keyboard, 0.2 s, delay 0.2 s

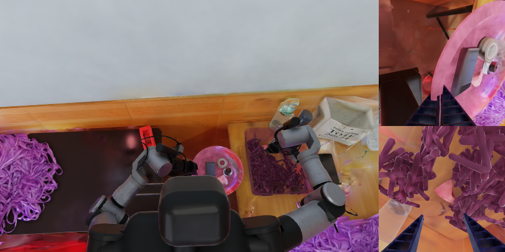R 400 1249 472, 3 98 20, -74 16 -65, 64. L 30 1249 329, 56 83 8, 82 -56 11, 4. Camera 1331, 0 91 42, 100 0 0

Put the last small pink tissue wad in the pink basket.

R> d3 f15 w4 k2 q1 j2 x5 L> x4
